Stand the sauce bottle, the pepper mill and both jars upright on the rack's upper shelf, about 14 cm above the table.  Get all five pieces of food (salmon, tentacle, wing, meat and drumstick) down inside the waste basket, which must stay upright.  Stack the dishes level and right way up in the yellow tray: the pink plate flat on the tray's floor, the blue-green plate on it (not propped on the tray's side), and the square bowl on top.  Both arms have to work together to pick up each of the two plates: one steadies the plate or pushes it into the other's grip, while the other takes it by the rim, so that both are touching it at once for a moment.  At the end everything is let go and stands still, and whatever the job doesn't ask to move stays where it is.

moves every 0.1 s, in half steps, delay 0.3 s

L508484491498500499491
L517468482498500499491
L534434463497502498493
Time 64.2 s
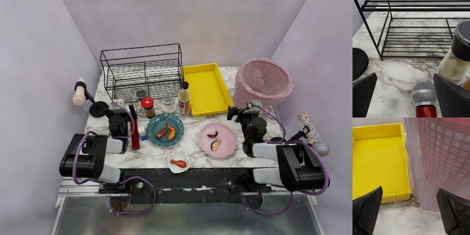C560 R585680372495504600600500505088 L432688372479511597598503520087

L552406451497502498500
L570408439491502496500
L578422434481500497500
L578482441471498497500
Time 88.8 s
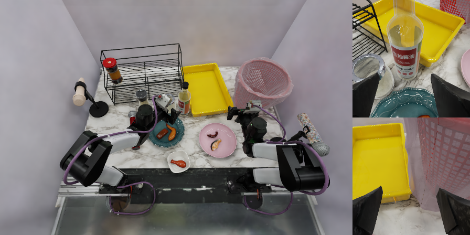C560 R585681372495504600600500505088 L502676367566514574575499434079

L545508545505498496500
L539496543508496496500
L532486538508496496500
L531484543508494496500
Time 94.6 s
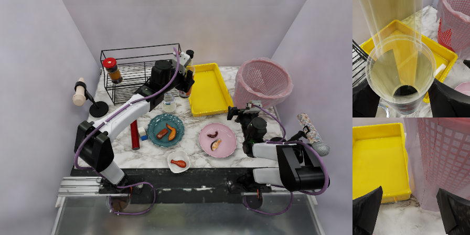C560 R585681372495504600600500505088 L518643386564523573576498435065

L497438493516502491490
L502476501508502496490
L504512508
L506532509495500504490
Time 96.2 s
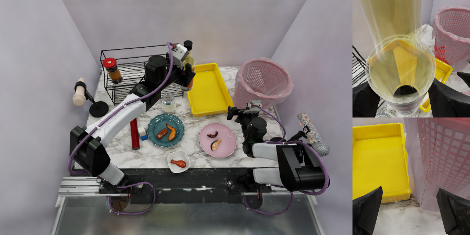C560 R585681372495504600600500505088 L517629384566511574575499434065

L500492500
L489494517500494500490
L478492533500490500490
L462492556500482500490
L449492579500476500490
L446488584500474500490
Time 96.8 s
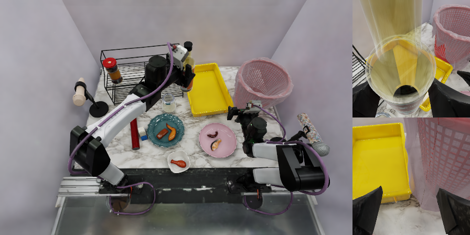C560 R585681372495504600600500505088 L517630384566512574575499434065

L445486586500472500490
L444484583500470500490
L443486585499470502490
L441492588497468501490
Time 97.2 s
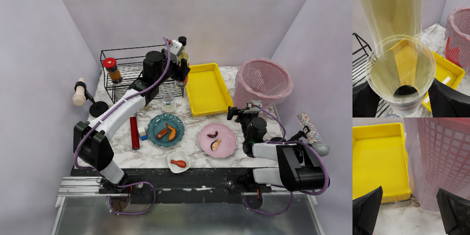C560 R585681372495504600600500505088 L510631396558512580581500441065

L439498591494468501490
L441502588494468501490
L464508586494474501490
L485512586494480501490
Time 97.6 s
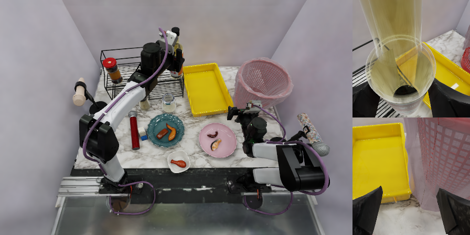C560 R585681372495504600600500505088 L503629408549510587587500451065

L500532568494488501490
L502554547493490500490
L497548519493492500490
L493544510496494499490
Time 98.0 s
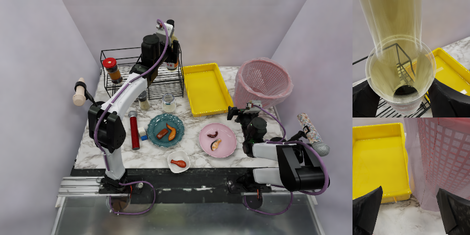C560 R585681372495504600600500505088 L500630422540511591591501459065

L493540507499494497490
L493540507502494497490
L494532506501494498490
L492518504502494497490
